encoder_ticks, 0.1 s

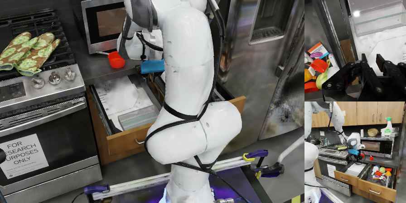R joints 10 17 -13 -134 16 159 -11, 555 -38 67, 15 1 -99, 10 100 3, 28. Camera -438 236 895, 70 -20 -68, -28 -96 0
2161,2237,1903,523,2228,3860,1927,28

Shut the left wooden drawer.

2183,2168,1896,418,2201,3890,1930,28
